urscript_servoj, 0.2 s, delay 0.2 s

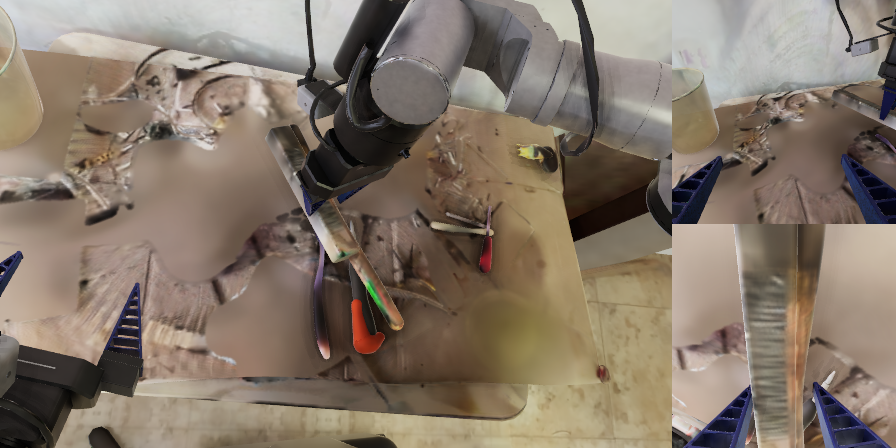R joints -90 -19 82 -63 -96 71 -55, 364 46 81, -9 15 -98, 43 -89 -18, 50. L joints 66 47 11 -136 9 -16 62, 241 314 203, 92 -27 -28, -29 -96 -2, 103. Camera 137 198 694, 30 -25 -92, -7 -97 24
servoj([-1.5679, -0.3385, 1.4331, -1.1027, -1.6766, 1.2463, -0.9560]) # right
rq_move(131) # right
servoj([1.1446, 0.8246, 0.1915, -2.3762, 0.1508, -0.2812, 1.0773]) # left
rq_move(0) # left

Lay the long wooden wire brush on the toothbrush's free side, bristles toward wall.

servoj([-1.5548, -0.2228, 1.4129, -1.0251, -1.5906, 1.2068, -0.6104]) # right
rq_move(231) # right
